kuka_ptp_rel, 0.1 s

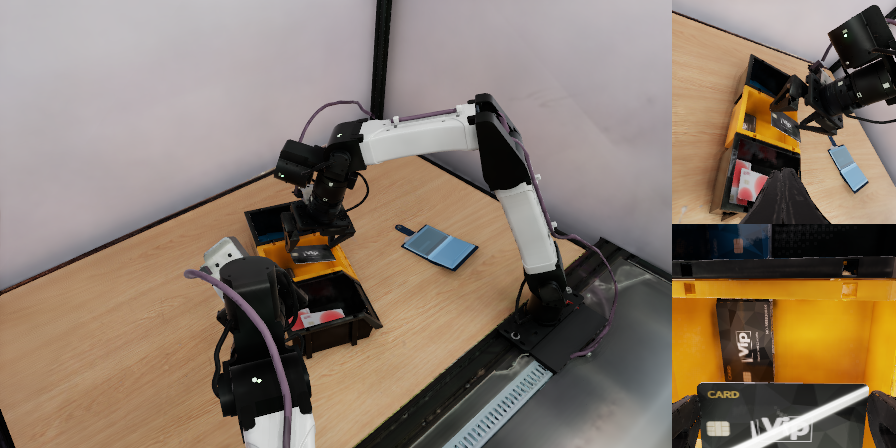R joints 39 118 101 -58 2 58, 365 -25 109, 24 14 -96, -32 -92 -21, 85. L joints -23 29 38 -28 11 -35, 211 172 267, 77 -55 -33, -30 -76 58, 0. Camera -245 431 796, 58 -50 -64, -65 -76 0

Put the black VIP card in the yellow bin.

R: PTP_REL {A1 0.00, A2 0.34, A3 -0.93, A4 1.30, A5 0.08, A6 0.02}
R: GRIP(80.8)
L: PTP_REL {A1 -0.03, A2 0.02, A3 0.07, A4 -0.01, A5 -0.02, A6 -0.21}
L: GRIP(0.3)
